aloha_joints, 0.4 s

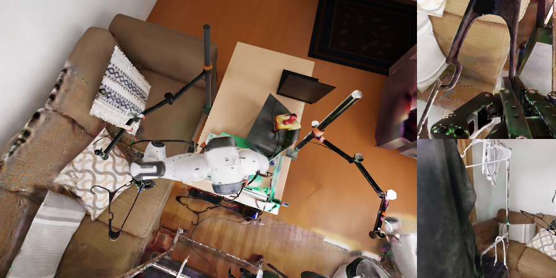R joints 4 18 -69 -139 93 137 -146, 300 -465 447, 62 -18 -76, -4 97 -26, 6. Camera 361 -39 1780, -33 -13 -93, -36 93 0
[0.076, 0.318, -1.202, -2.429, 1.618, 2.390, -2.554, 0.07]

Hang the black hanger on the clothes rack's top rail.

[0.098, -0.273, -1.123, -2.476, 1.075, 2.835, -2.206, 0.00]
